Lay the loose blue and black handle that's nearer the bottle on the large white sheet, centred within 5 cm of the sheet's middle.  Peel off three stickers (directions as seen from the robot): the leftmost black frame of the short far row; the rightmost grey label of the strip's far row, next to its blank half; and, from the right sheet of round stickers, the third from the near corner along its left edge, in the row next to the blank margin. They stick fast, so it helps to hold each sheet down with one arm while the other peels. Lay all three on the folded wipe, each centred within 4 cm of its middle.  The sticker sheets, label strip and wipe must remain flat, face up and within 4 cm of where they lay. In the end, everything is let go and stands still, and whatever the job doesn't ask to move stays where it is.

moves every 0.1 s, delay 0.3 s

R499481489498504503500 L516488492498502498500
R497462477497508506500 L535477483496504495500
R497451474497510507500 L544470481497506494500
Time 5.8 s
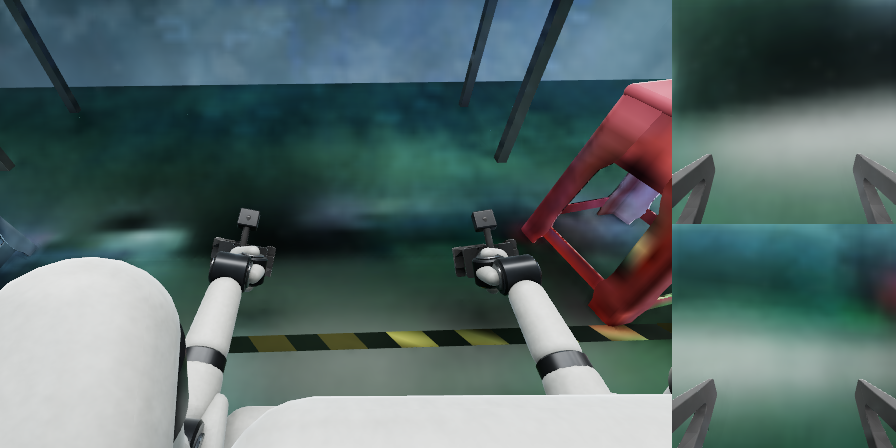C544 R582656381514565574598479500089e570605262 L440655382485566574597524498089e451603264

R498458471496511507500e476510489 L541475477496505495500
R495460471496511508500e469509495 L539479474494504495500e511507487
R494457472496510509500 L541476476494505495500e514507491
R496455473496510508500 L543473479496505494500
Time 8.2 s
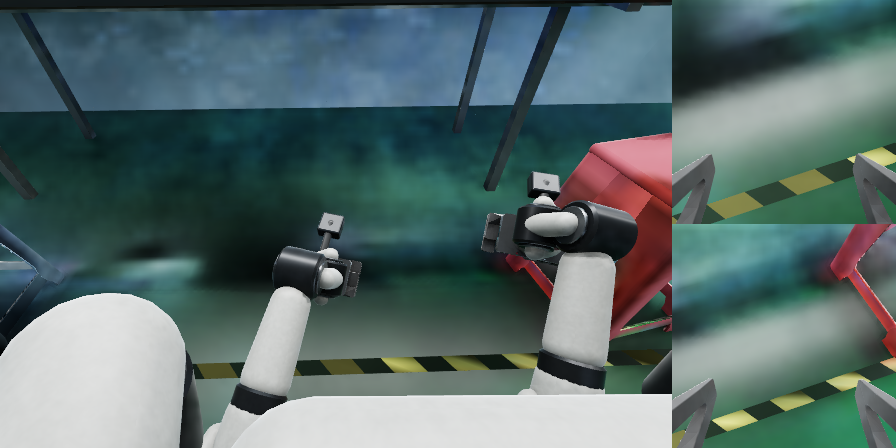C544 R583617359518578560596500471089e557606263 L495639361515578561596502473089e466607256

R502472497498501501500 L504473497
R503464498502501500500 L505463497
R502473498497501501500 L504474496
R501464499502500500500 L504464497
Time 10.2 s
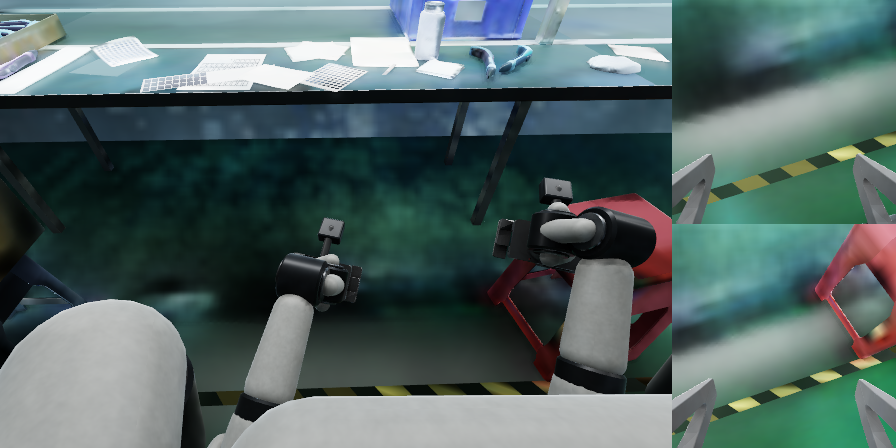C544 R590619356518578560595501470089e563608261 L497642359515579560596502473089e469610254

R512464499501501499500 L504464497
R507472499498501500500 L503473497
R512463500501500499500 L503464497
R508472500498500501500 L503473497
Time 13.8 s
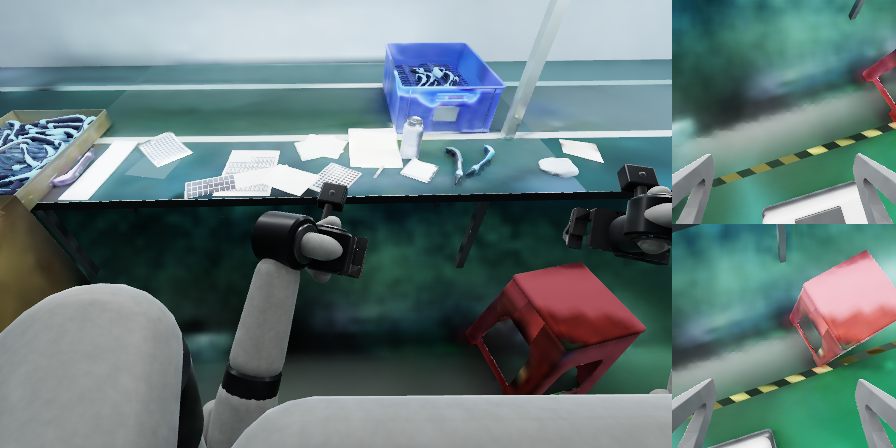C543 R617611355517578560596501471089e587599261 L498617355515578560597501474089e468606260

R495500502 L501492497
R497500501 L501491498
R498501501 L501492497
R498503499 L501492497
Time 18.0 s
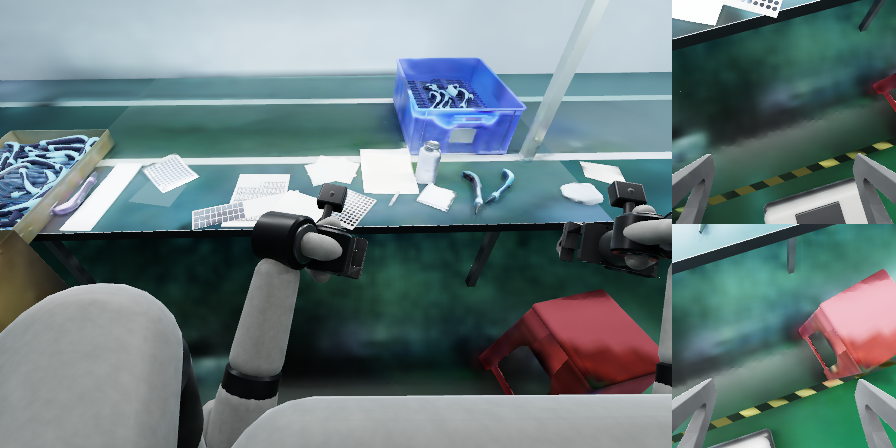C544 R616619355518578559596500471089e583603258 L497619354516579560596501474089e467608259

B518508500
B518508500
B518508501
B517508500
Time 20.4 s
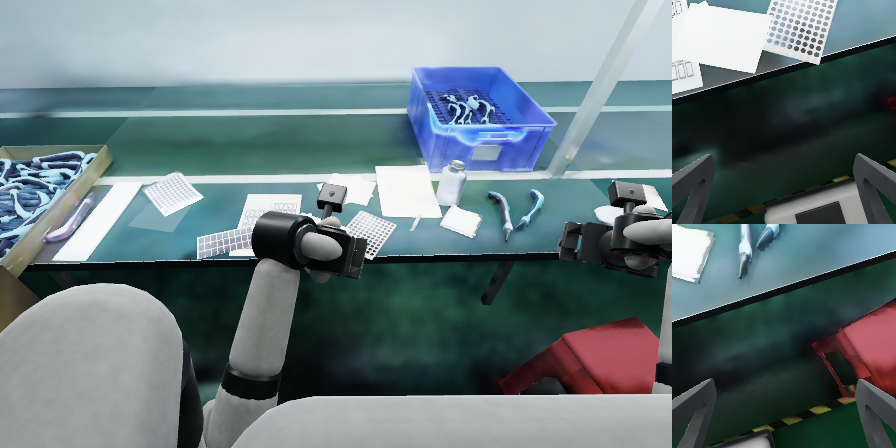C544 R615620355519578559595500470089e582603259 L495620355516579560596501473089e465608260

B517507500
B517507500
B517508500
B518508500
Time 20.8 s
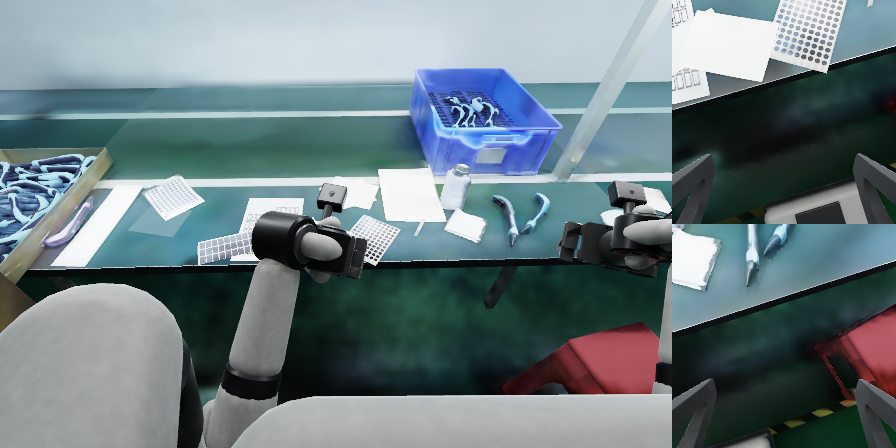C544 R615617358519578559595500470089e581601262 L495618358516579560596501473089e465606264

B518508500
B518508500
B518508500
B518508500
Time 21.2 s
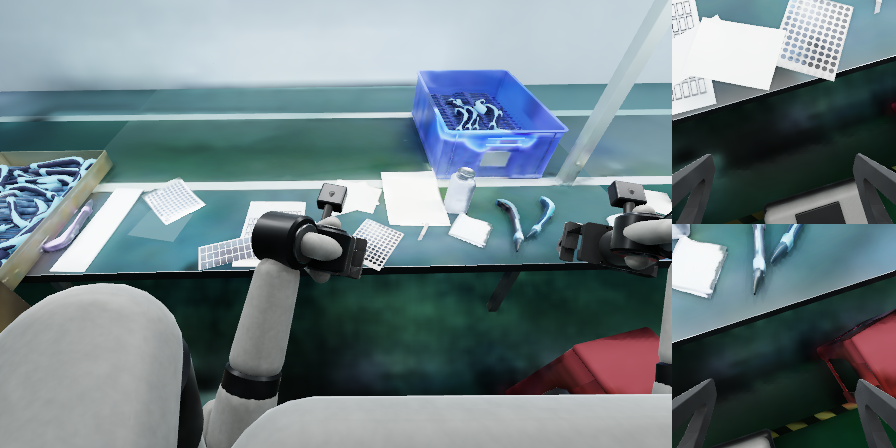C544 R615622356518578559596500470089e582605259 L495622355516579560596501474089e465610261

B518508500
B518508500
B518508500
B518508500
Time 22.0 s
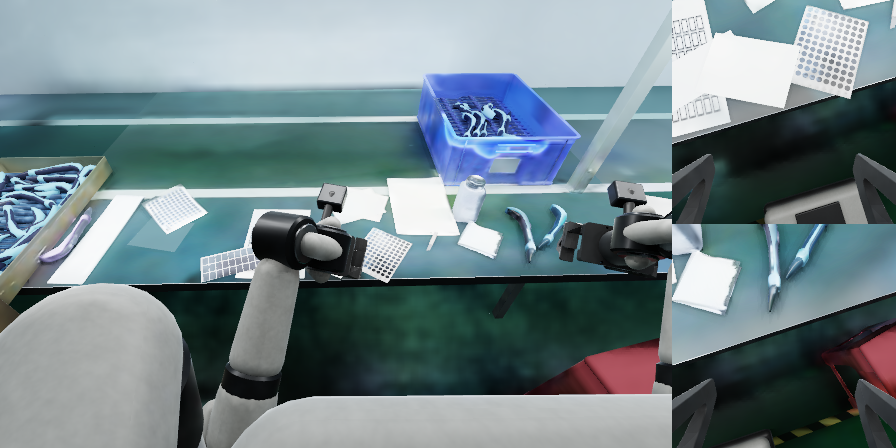C545 R615621353519578559596500470089e582604257 L495621353516579560596501474089e466609258

B518508500
B518508500
B518508500
B518508500
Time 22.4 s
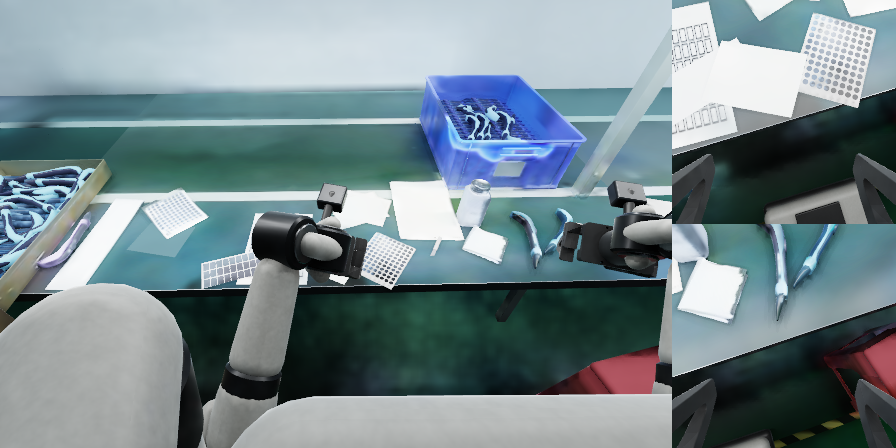C544 R616621354519578559595500470089e583604258 L497621354516579560596501473089e467609260

B518508500
B518508500
B518508500
B517508500
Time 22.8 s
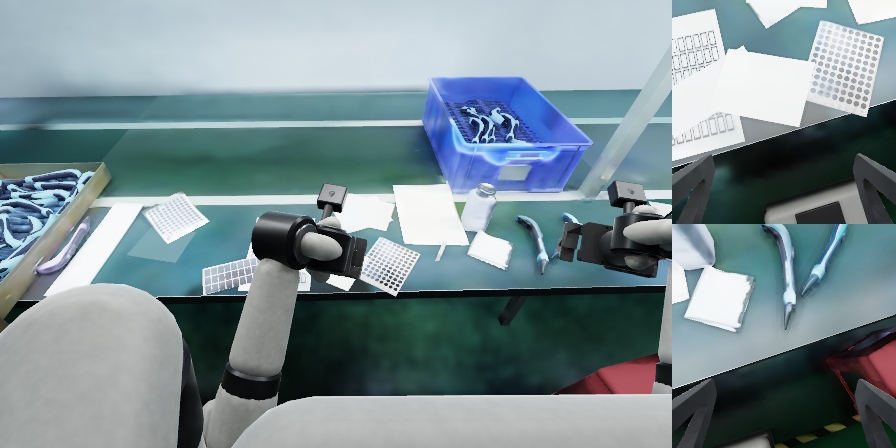C543 R616621351520578559595500469089e581604255 L496621353517579560596501472089e465609259

B517508500
B517507500
B518507500
B518507500
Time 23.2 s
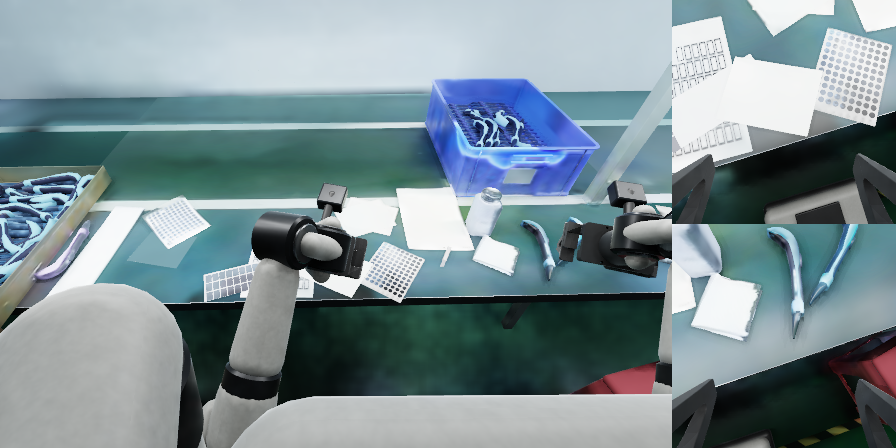C544 R616617350519578559595500469089e583600254 L497617351516579560596501473089e466605257

B518508500
B518508500
B518508500
B518508500
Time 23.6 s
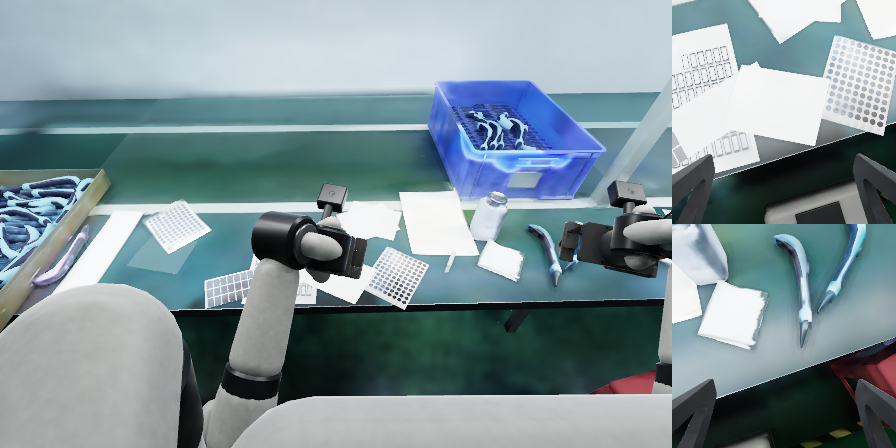C544 R619624354518578559596500471089e586608257 L499625353516579560596501474089e469613258

B518508500
B518508500
B518508500
B518508500
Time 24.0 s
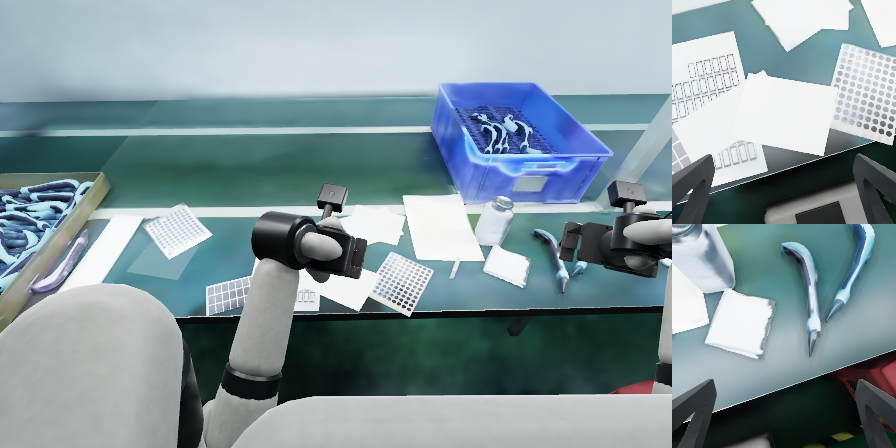C544 R616618354519578559595500470089e582601258 L496618355516579560596501473089e465606260

B518508500
B518508500
B518508500
B518507500
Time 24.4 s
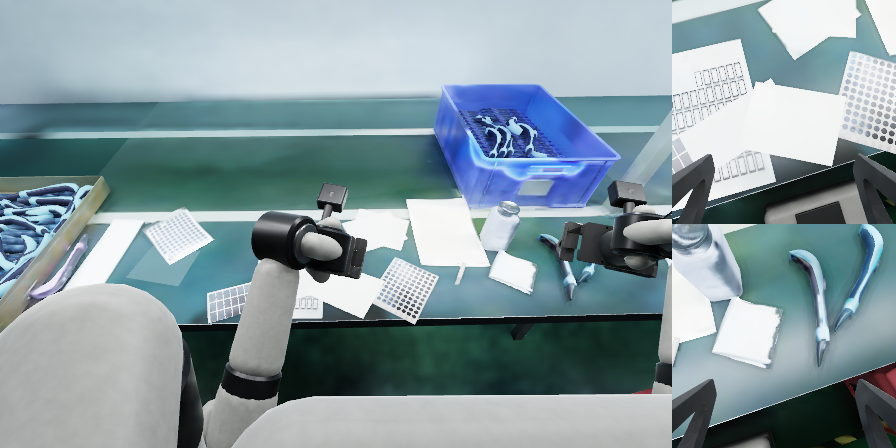C544 R616620353519578559595500469089e583604257 L497620353516579560596501473089e466609259

B518507500
B518507500
B513506500
B508504500
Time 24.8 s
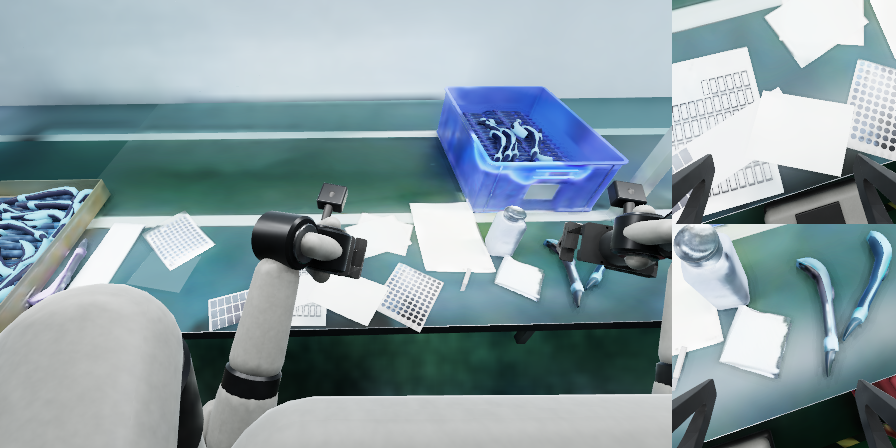C544 R617620356518578559596500471089e585604259 L498620355515579560597501474089e468609260

hold
hold
hold
hold
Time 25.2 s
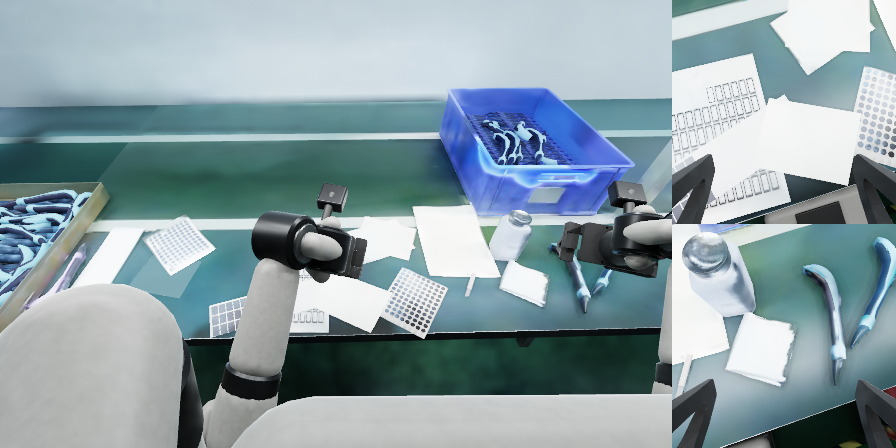C544 R620623353519578559595500470089e587607257 L501623354516579560596501473089e470612259

R510509507501499499481 L502507505500505498484
R520517513502498499481 L503514510501511496484
R523521511500498499492 L499516511501511497492
R523520511500498499482 L499516510500510497484e471489504
R523521515501498499481 L502518511500512496484e472487506
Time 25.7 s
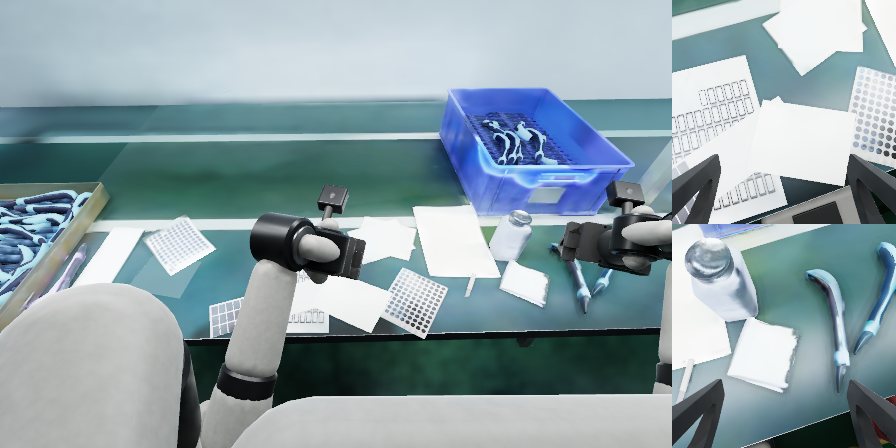C544 R623626356517577561596501471069e589606257 L502626355524577559594497466072e465611260

R524517513501498498491 L500516511501510497493
R523516514502498499483 L497516511501510498485
R524519515502498499483 L501516511501512496484
R523519513501498499492 L500516510501511496492
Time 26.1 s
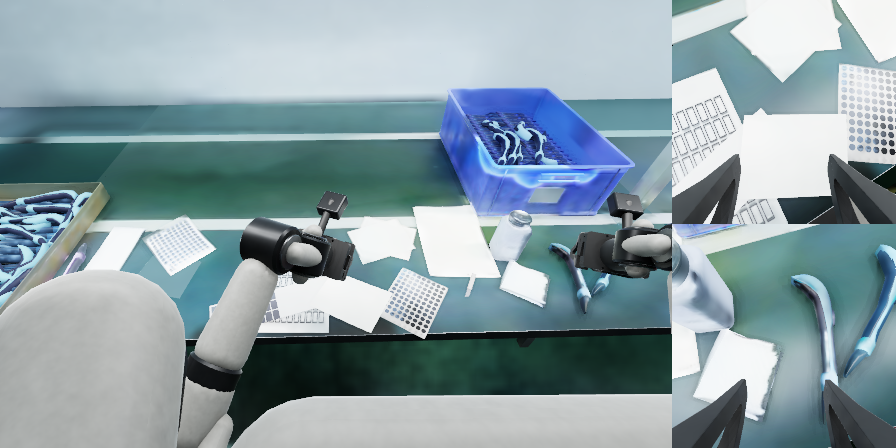C544 R632636361517576563597501474049e595602257 L503633359538575554587492451056e453606262

R521520512 L500516509500510497484
R522522513 L501515510500510497484
R521524513 L500514511501510497492
R514514509 L499509508501507498500
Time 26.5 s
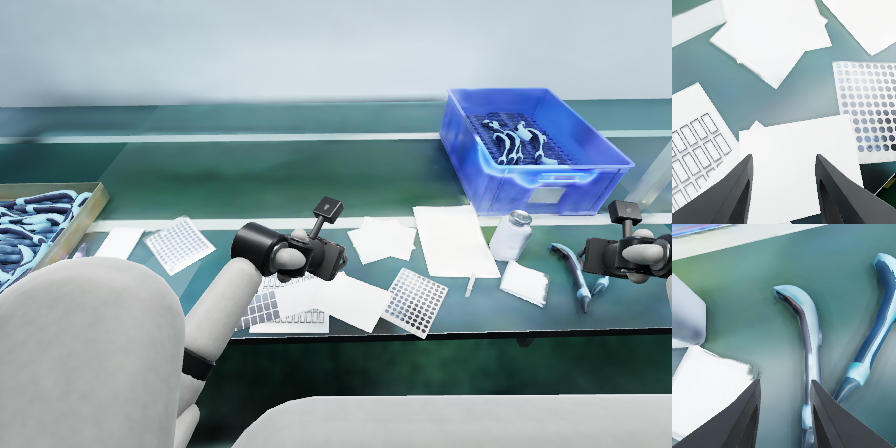C544 R640644367515575565597501476032e599598260 L504640363551572548577486438032e445601265

R507501505 L501513508501509497486
R502496503 L503516511501512496486
L499516510501509497493
L501509510501505498493
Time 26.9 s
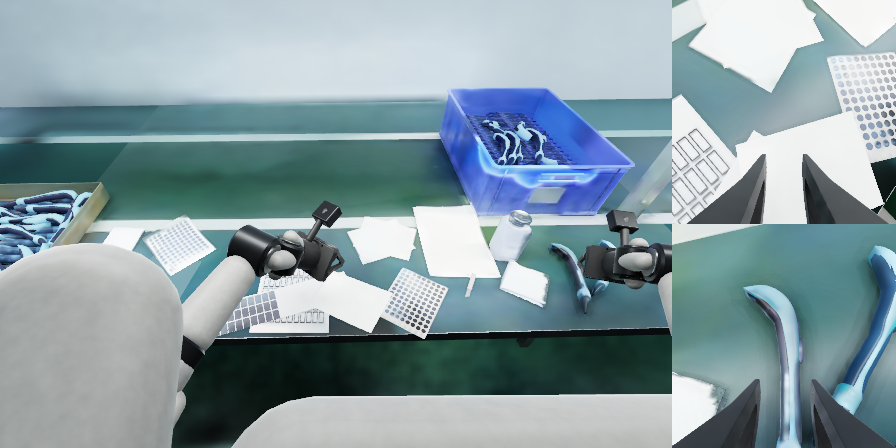C544 R645651370515575565597500476032e600595265 L506644367561568541567483428016e443597269

L504508508501504498493
L505506508501503499500
L502506506
L504505505500502499500
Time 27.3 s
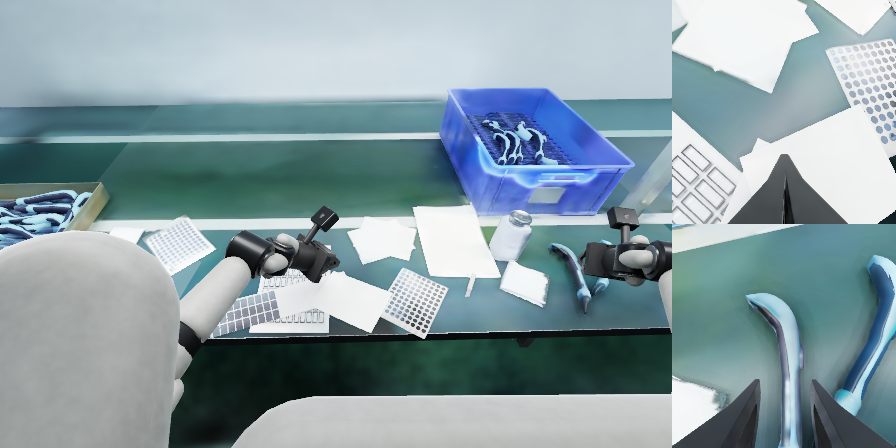C544 R645651370515574565597500476032e600595266 L505651370567566535560481422000e443595273

L503504505
L502505505501502500500
L503505505501502499500
L503503503
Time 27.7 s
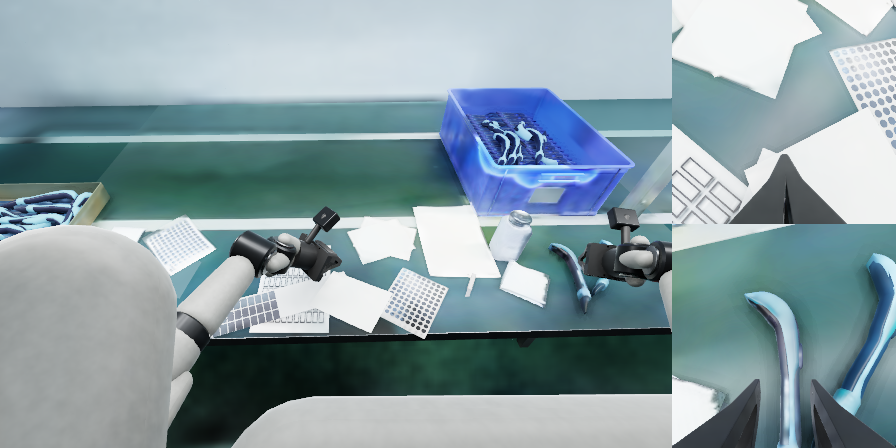C544 R645651370515575565597500476032e600595266 L505654372568565534558481421000e446595275

L502500502
L501499501
hold
hold
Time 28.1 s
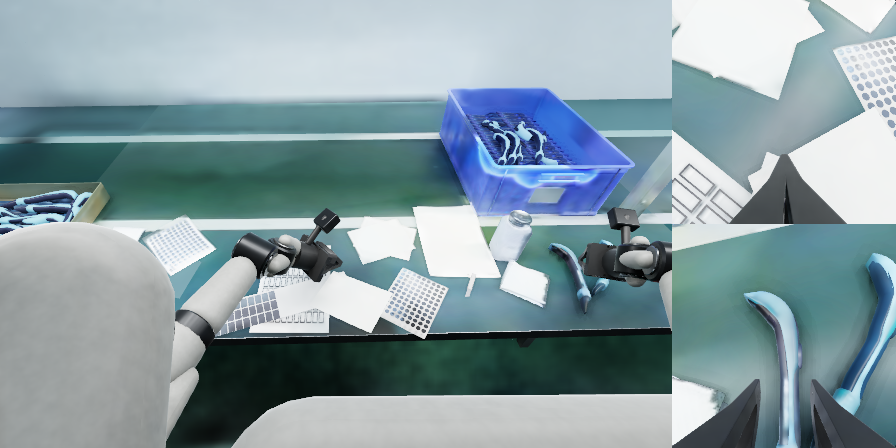C544 R646651370515575565597500476032e600595266 L506655373569565533557480420000e447595277

hold
R500513500
R501526500
R500530498
R497526500
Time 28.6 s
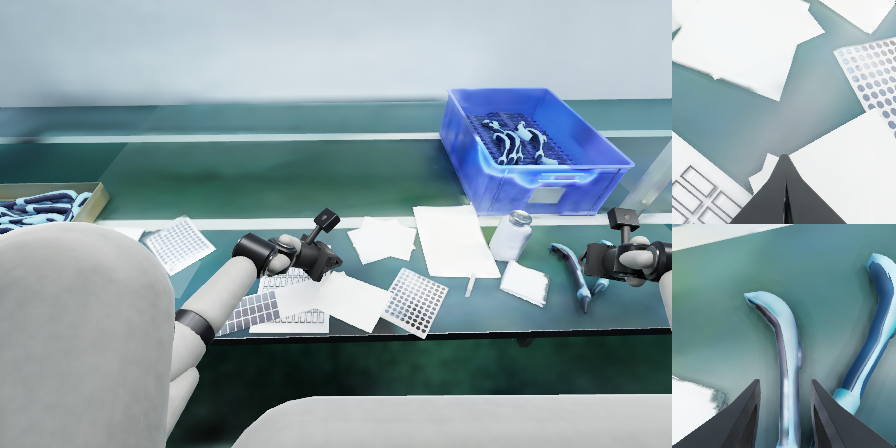C544 R646652370516574565597499477032e600595267 L506655373569565533557481420000e447595277

R497515503
R497509504
R497503504501500500494
R497500503501500500494
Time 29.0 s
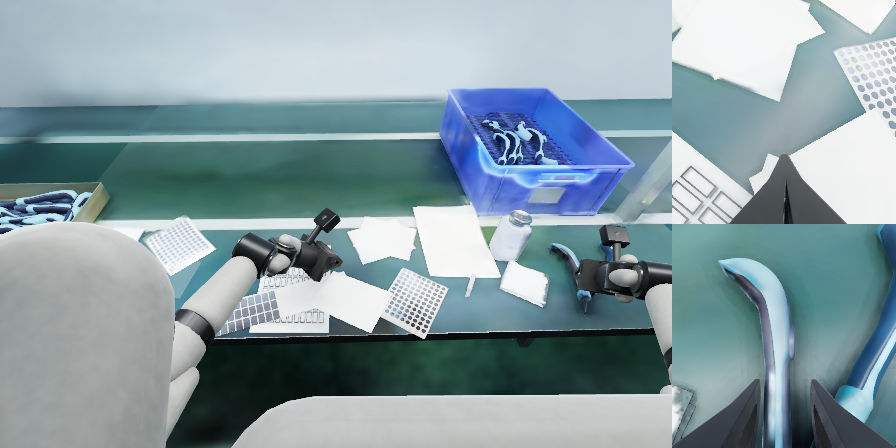C544 R647664369516575564597499476032e599595269 L506655373569564533557481420000e447595277

R498499502501500500488
R498499501500500500488
R498500500500500501488
R498500500500500501490
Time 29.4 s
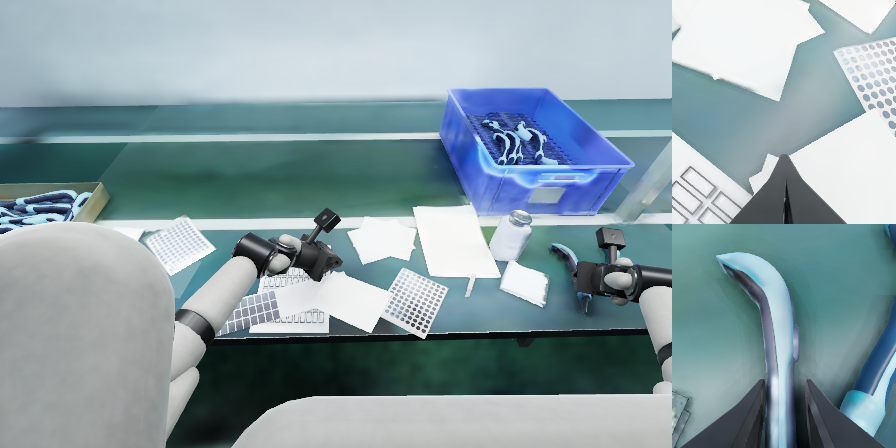C544 R647665370516574565597499476021e598594270 L506655373569564533557481420000e447595277

R498499501500500501494
R498499501500500500494
R498488501500500500494
R499477501500500500504
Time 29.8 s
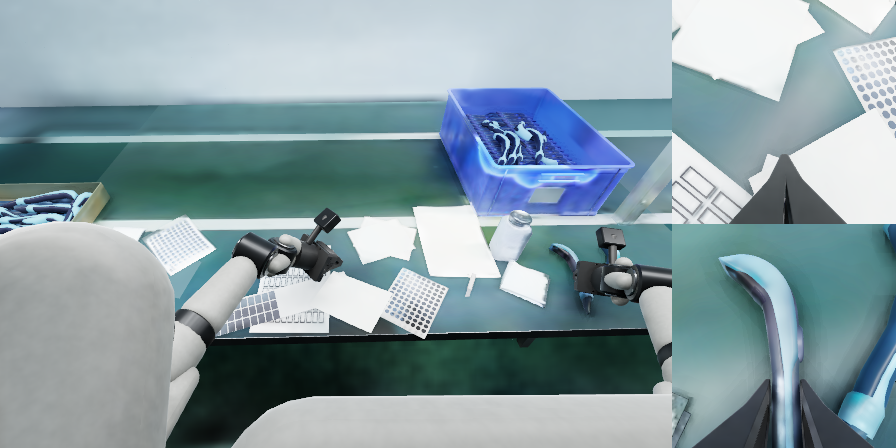C544 R647665370516574565597499477018e598595270 L506655373569564533557481420000e447595277

R502470500
R509469496
R508483495
R505495497
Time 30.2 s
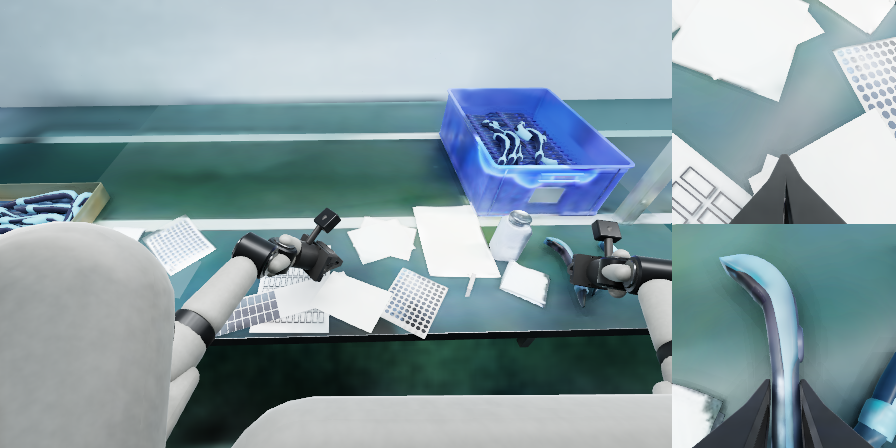C544 R644657372514574566598501478018e598595269 L506655373569564533557481420000e447595277

R504500497
R504500497
R504499497
R504499497
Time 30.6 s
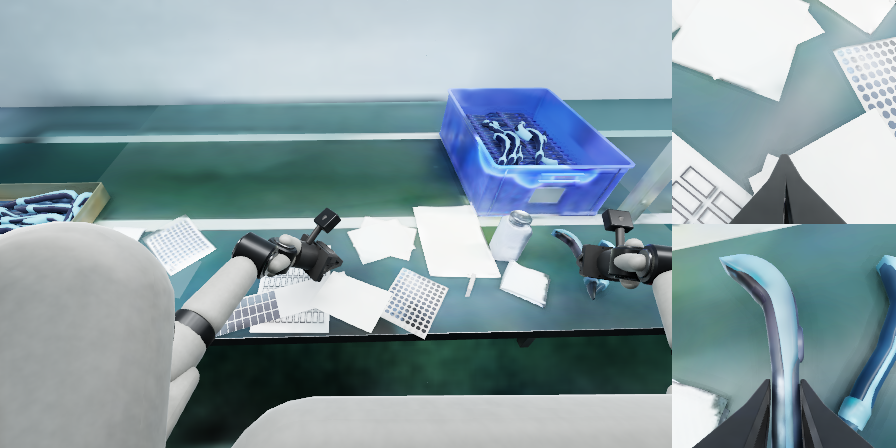C544 R645653371515574566598500478018e600595267 L506655373569564533557481420000e447595277

R503500497
R503498499
R502498500
R501498500
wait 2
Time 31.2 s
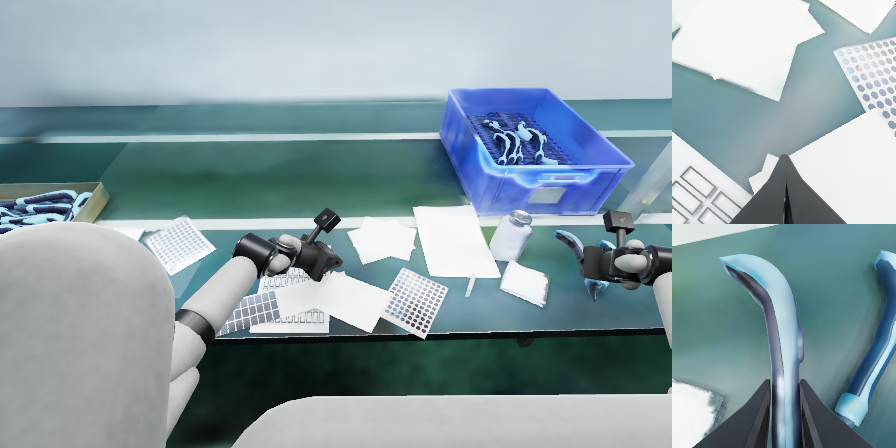C544 R645654371515574565597500477018e600596265 L506655373569564533557481420000e447595277

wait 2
R490498489
R480498478
R475504470
R473508468
R473504471
R472503474500499501500
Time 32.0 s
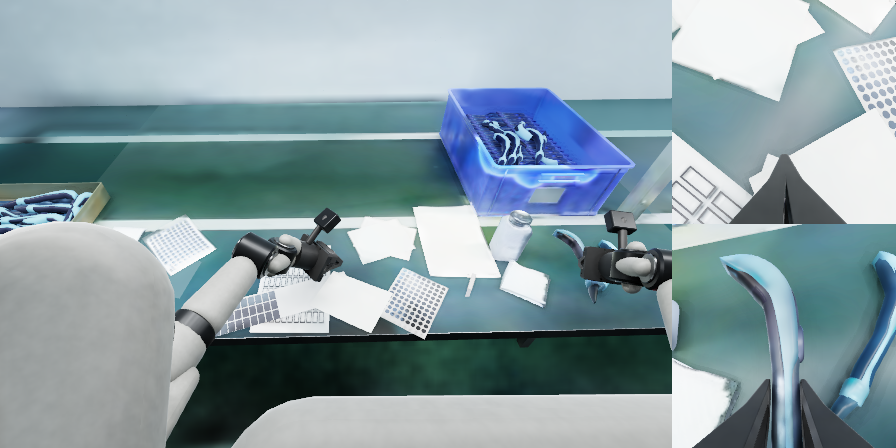C544 R640651364516574566597499477018e598600258 L506655373569564533557481420000e447595277

R470503477
R467504480
R469502485
R467503491500499502500
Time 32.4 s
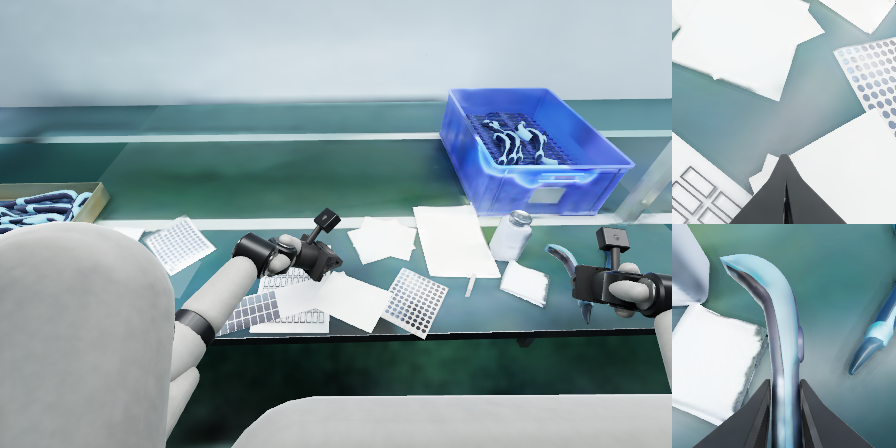C544 R630651354516574565598498478018e594605246 L506655373569564533557481420000e447595277

R463503495
R461503497
R464502501
R464501505
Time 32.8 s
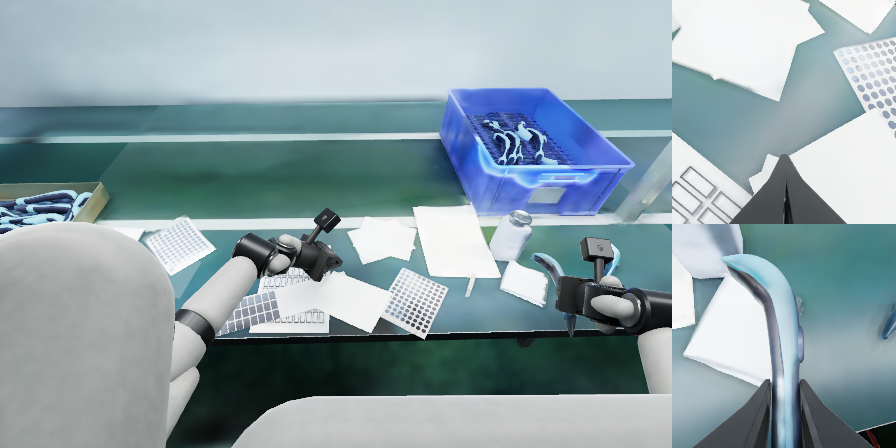C544 R617651350515574566598499478018e588609241 L506655373569564533557481420000e447595277

R465500507e473509507
R469500514500499500500e472508513
R467500521
R472498521
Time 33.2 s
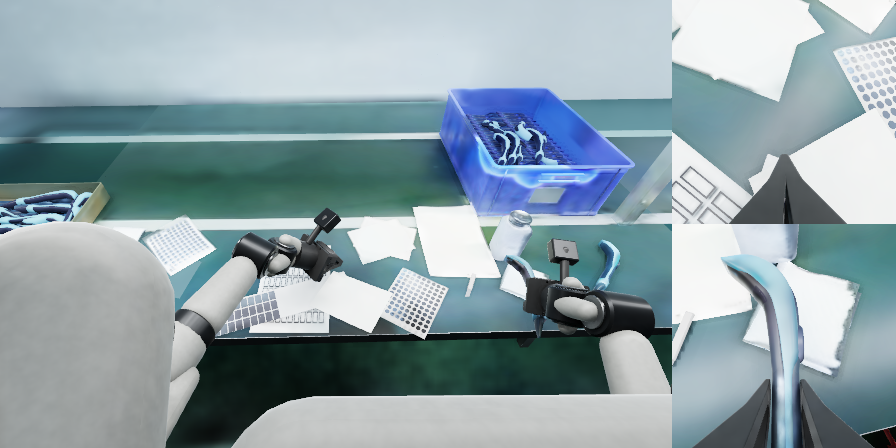C544 R604652351516574565598498478018e581612241 L506655373569564533557481420000e447595277

R482498525
R485502530e481500529
R482499532e479499529
R482497535502498502500
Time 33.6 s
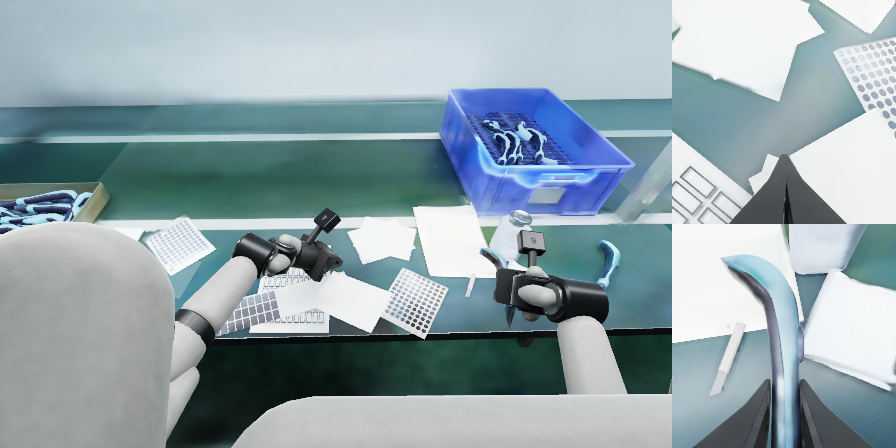C544 R594653358515575565598499479018e573613248 L506655373569564533557481420000e447595277

R485499537
R487498539e487491536
R485496541e483489537
R482496541502498502500
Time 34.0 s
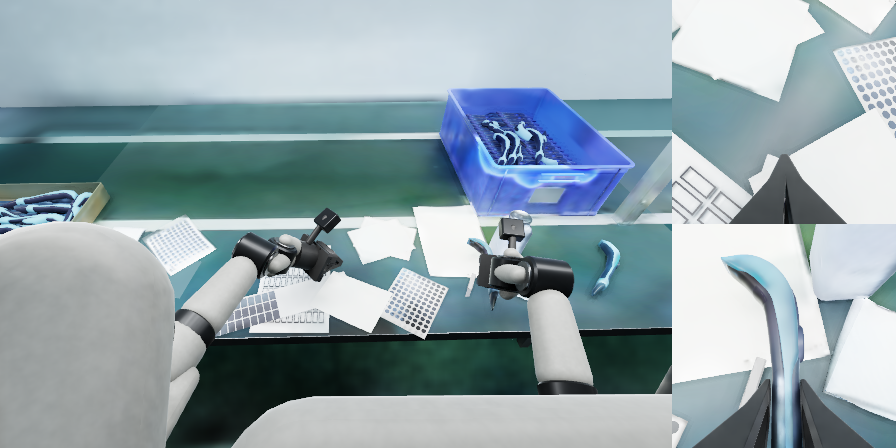C544 R590655369515576564598498479018e568612259 L506655373569564533557481420000e447595277

R484496540
R485496541
R486496539
R488496534
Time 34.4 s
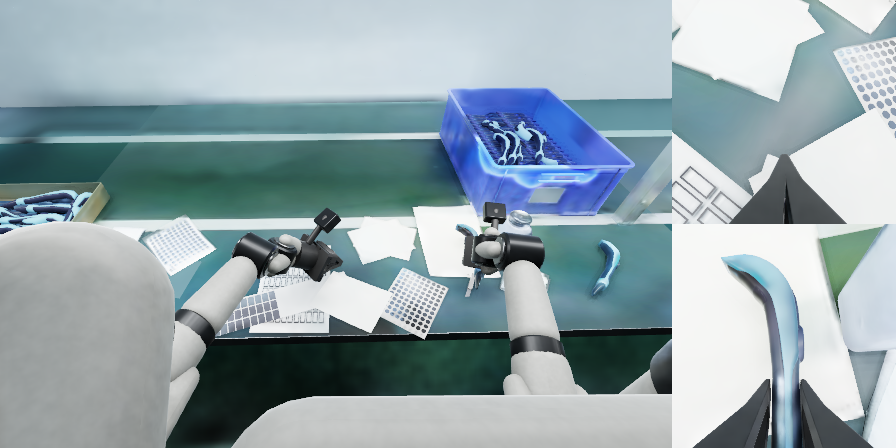C544 R586656384514575564598499479018e565607273 L506655373569564533557481420000e447595277

R493495524e488484523
R494501515e489488515
R491509510
R492512507
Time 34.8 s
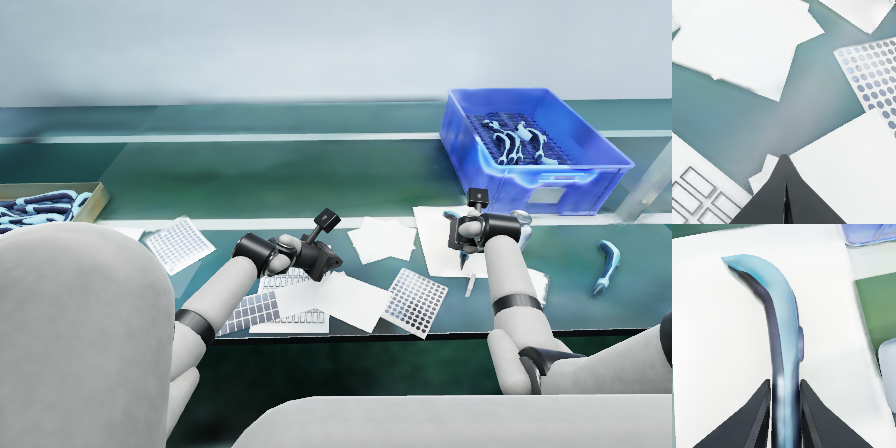C544 R583656395515575565598498480018e563600284 L506655373569564533557481420000e447595277

R496507505
R496503506
R495504505
R496504503
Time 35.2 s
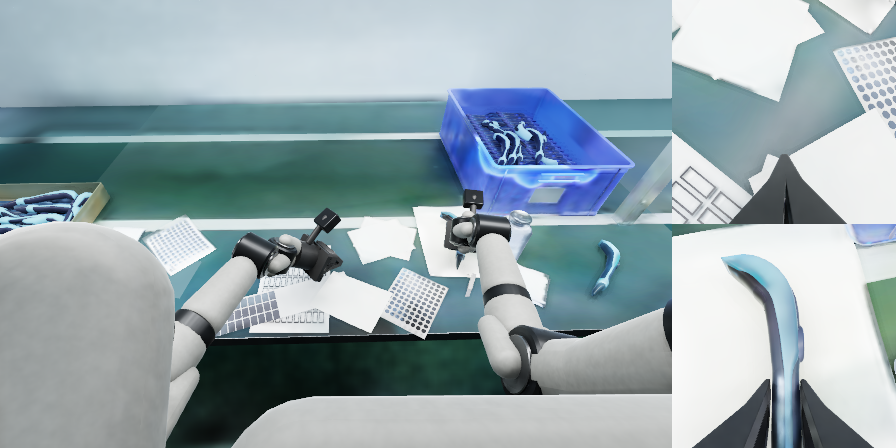C544 R582661397514575564598499480018e561598288 L506655373569564533557481420000e447595277

R496504503
R496504503
R496504502e493496504
R496503501500498501523e493498502
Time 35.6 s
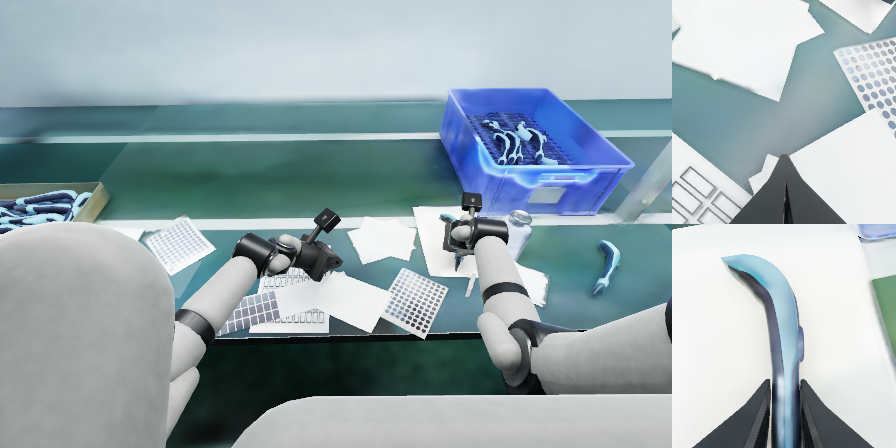C544 R582663398514575565598499480018e561597289 L506655373569564533557481420000e447595277

R494502500499499501523
R495501500499499500515
R496501501
R496500501
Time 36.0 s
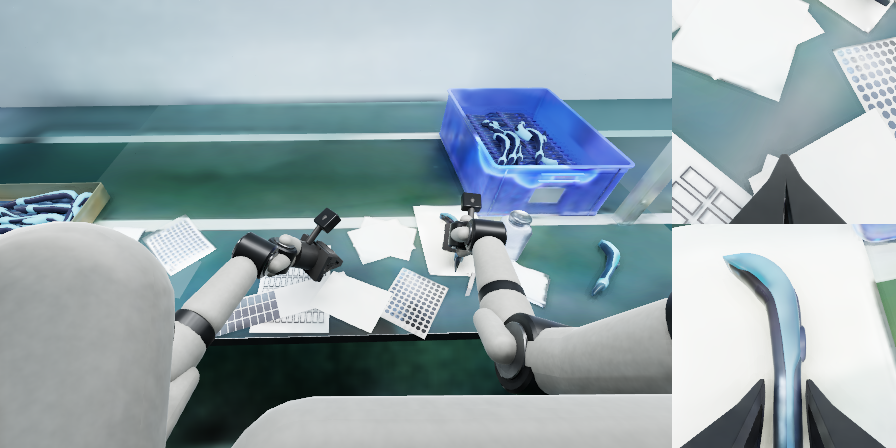C544 R582664399514574566598499480039e560596290 L506655373569564533557481420000e447595277

R497499501
R498499501
R498498501
R499498501
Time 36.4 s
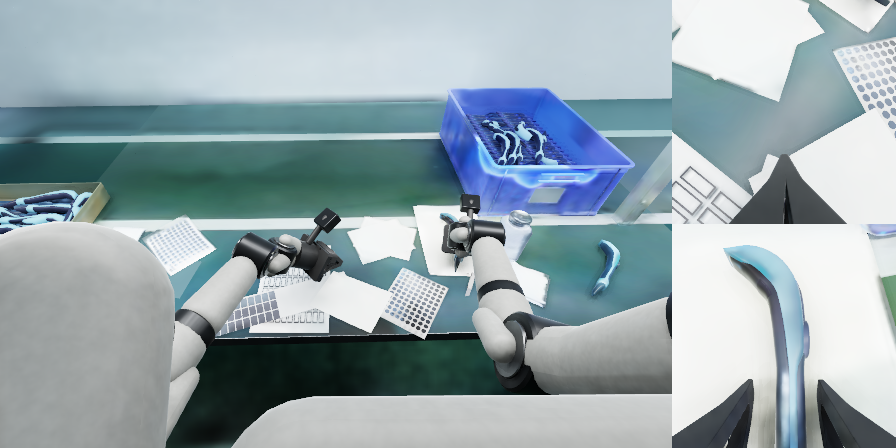C544 R582665398514575565598499480040e559596290 L506655373569564533557481420000e447595277

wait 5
R500484500
R500470500
R499462501
R498466499
R498485496
R498498497
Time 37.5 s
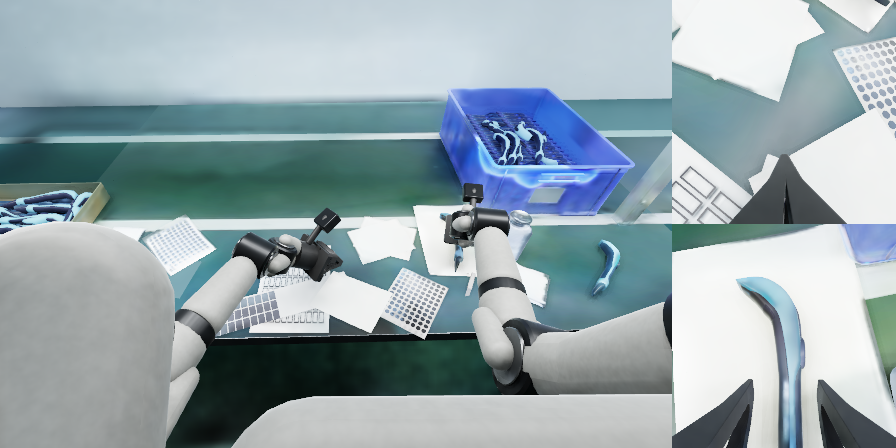C544 R582652400514574566598498481040e559597289 L506655373569564533557481420000e447595277

R498505496
R498504497
R498503498
R498502498
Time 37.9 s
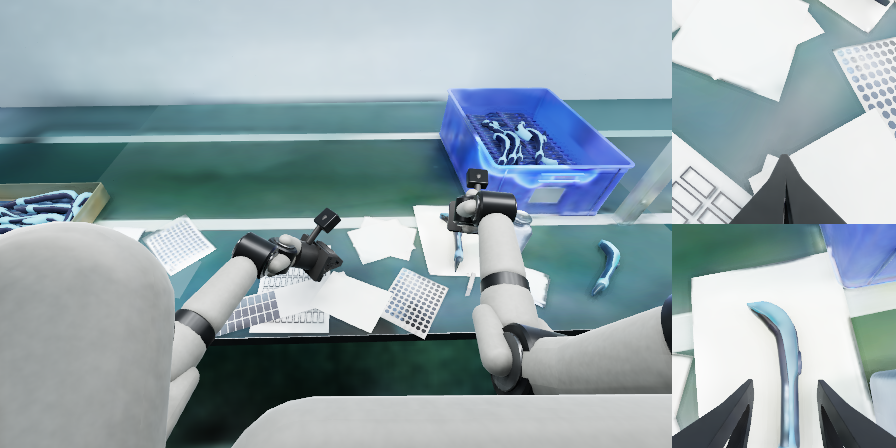C544 R582648400514574566598498480040e558598288 L506655373569564533557481420000e447595277

R498501499
hold
hold
hold
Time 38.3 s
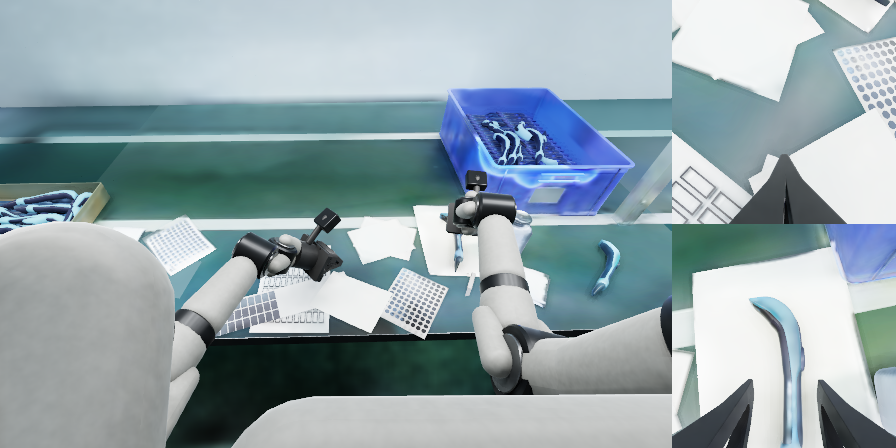C544 R581649399513574565598499481040e558598288 L506655373569564533557481420000e447595277

B502506500
B504510500
B505515500
B505518500
B505518500
B505518500
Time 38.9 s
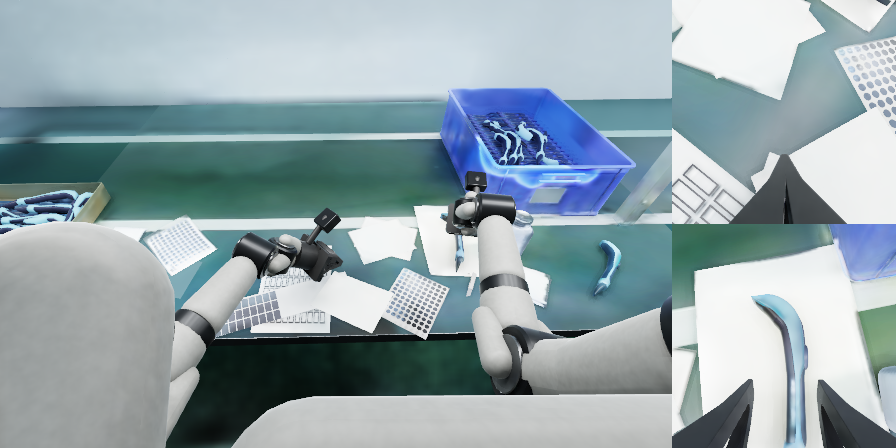C545 R573646399513574566598499482040e551595287 L498652373569564534557481420000e440592275

B505518500
B505518500
B505518500
B505518500
